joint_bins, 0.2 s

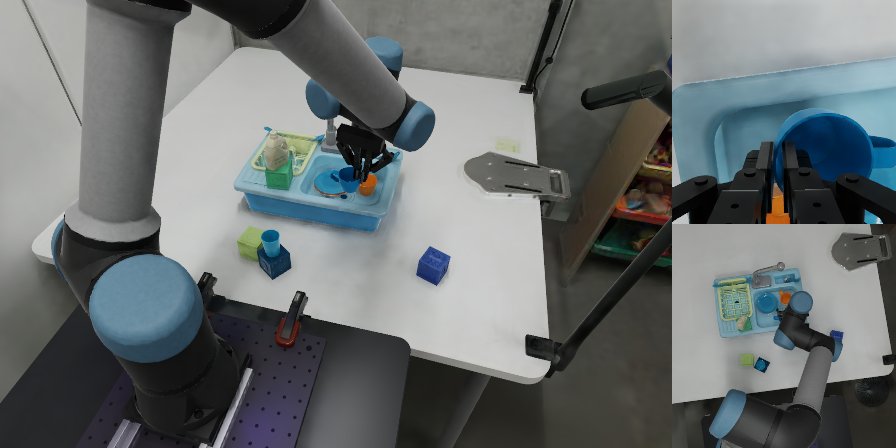R joints -211 -65 112 -135 -85 154, 538 -141 169, 1 10 -99, 9 99 10, 6. Camera -228 -294 792, 68 19 -71, 26 -96 0

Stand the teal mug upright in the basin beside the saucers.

132 132 122 130 128 123 0
